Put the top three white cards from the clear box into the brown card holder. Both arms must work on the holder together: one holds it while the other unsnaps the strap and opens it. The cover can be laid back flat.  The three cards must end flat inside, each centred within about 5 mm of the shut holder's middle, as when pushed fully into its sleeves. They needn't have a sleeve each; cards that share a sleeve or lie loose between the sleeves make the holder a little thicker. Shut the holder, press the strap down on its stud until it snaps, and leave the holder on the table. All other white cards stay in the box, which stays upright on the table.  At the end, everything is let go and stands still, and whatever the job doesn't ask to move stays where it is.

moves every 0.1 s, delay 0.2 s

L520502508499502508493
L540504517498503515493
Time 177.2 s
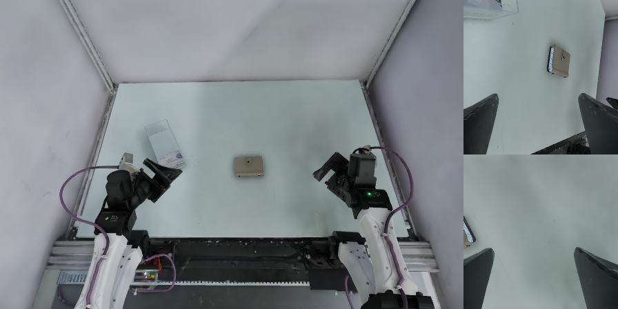C559 R573709351498575566577543453083 L448700351540546579557420518083

L558504525498505522489
L556492539503499524493
L550479552510493522488
L551474555513493520492
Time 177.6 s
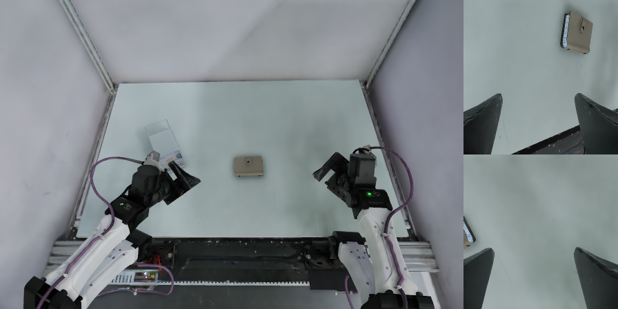C559 R573709351498575566577543453083 L465709350541565564576437516071

L556476550512496520488
L558478546510498520493
L559482543507499521489
L557489537505500523493
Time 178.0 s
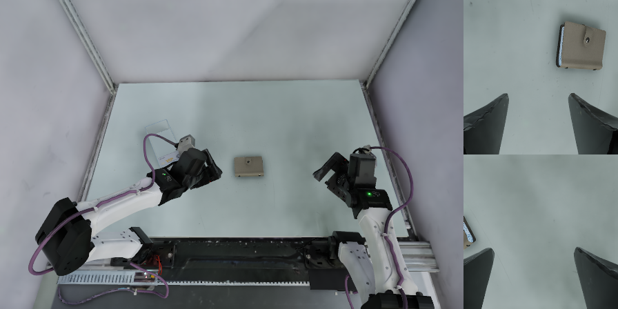C559 R573709351498575566577543453083 L484708363525570566589457512057

L551501533502502526489
L547510530501503528493
L533527527500504530488
L522541525500504531492
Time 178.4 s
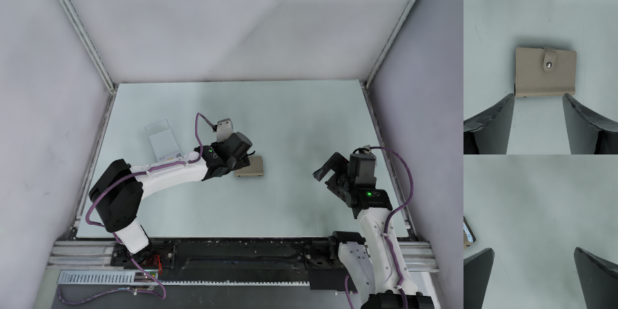C559 R573709351498575566577543453083 L508710376511574567597478508044

L506531515500503524495
L498513508501502516500
L495492503503501508500
L499481505505500503500
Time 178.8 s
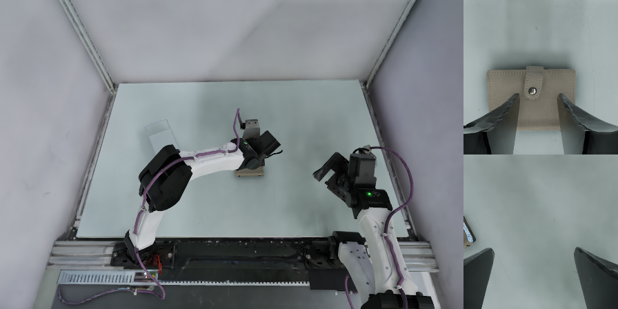C559 R573709351498575566577543453083 L512724379496578563600500505038

L501481505505500502500
L502481505505500501500
L503483504504500501500
L502489501
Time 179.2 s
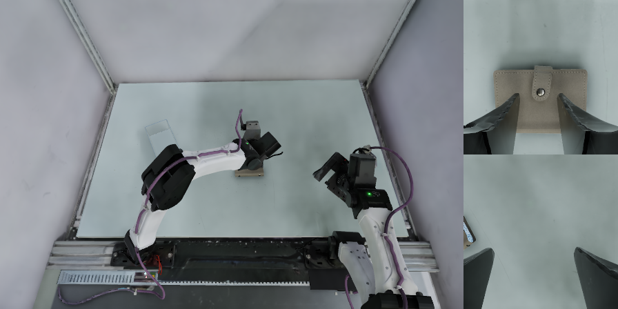C559 R573709351498575566577543453083 L512722380495576565600502505038

L500493500
L499496500
L499497500
L500497500
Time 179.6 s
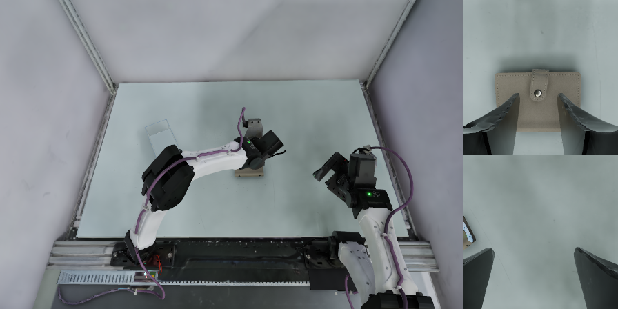C559 R573709351498575566577543453083 L512720380494575566600504505038

L500497500
L500497501
L501498500
L500500500
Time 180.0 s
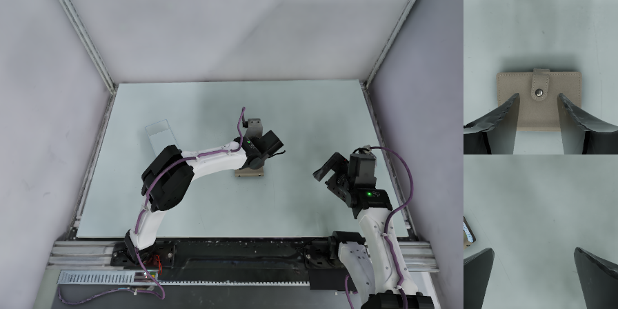C559 R573709351498575566577543453083 L512719380494575566600503505038

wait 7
L500505502
L499509504
L498512506
L498516507
L498520505
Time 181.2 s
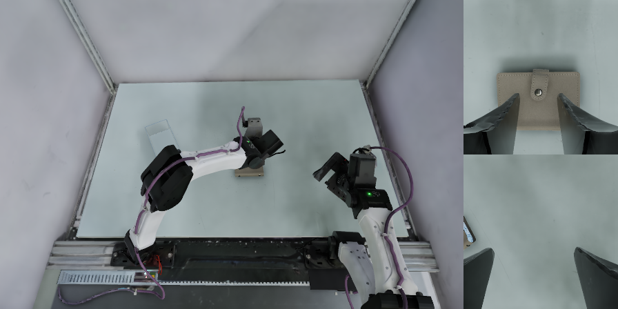C559 R573709351498575566577543453083 L512718381495574567600502505038

L497523503
L498523501
L498525500
L498526500498501502500
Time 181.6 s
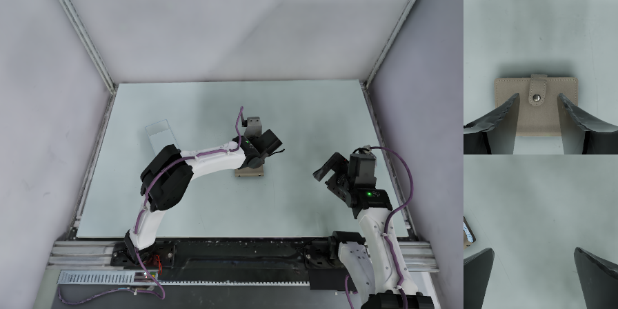C559 R573709351498575566577543453083 L512719382496573568600500505038

L498528500498501502500
L497530499497501503500
L497527499497501503500
L497526499497501503500
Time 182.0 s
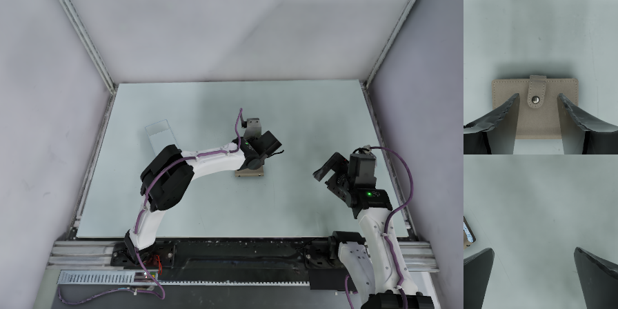C559 R573709351498575566577543453083 L513721382497573569600499505038

L497525499497501503500
L496525499497501504500
L496524499497501504500
L496524498496501504500
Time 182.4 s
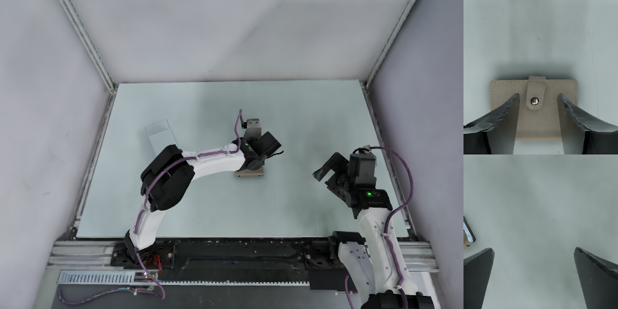C559 R573709351498575566577543453083 L513721382497572569600498505038

L496522498496501504500
L497514498497501502500
L498508499
L498508499
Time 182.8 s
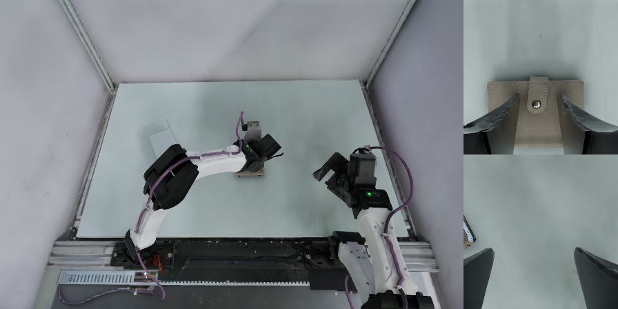C559 R573709351498575566577543453083 L512725382496573568600501504038

L498508498
L498508498
L498508498
L498508498
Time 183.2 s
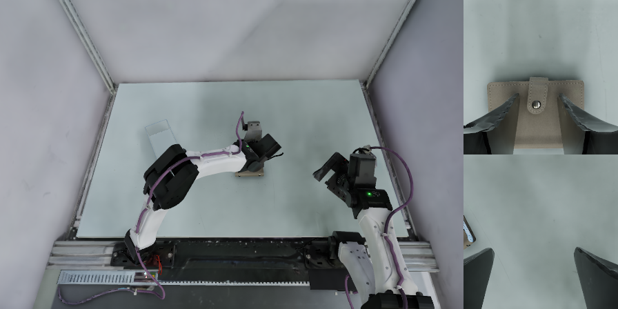C559 R573709351498575566577543453083 L512725382496573568600502504038

L498508498
L498508498
L498508498
L498508498
L498508498498499500462
L498508498498499500462
L496509497498499502475
L496508497498500502481
L496508497498499502481
